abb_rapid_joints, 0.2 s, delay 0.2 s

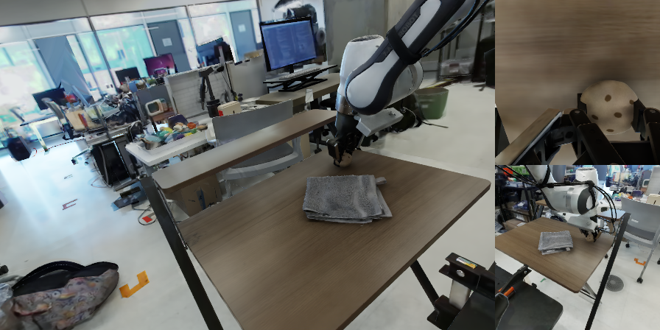R joints -25 67 17 -76 -26 154 2, 755 -140 15, 24 0 -97, 1 100 0, 44. Camera 260 435 381, 82 -41 -40, -52 -83 -20
MoveAbsJ [-25.3,67.0,16.9,-76.3,-26.4,154.4,2.3], vmax, fine, tool0;
g_MoveTo 43.6;

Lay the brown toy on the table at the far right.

MoveAbsJ [-25.2,67.4,16.9,-75.7,-26.1,154.5,1.9], vmax, fine, tool0;
g_MoveTo 3.7;
